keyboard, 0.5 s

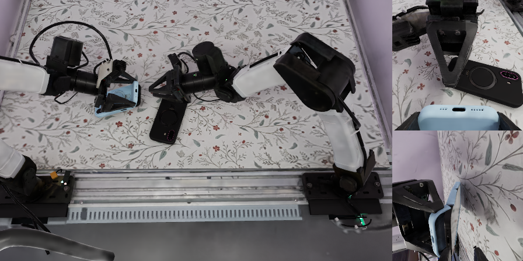R -101 734 458, -95 32 -4, 32 95 0, 21. L -164 720 444, 90 43 3, 5 -3 -100, 74. Camera 798, 2 91 42, 100 -2 0

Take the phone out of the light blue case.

R> x1 L> f1 x14
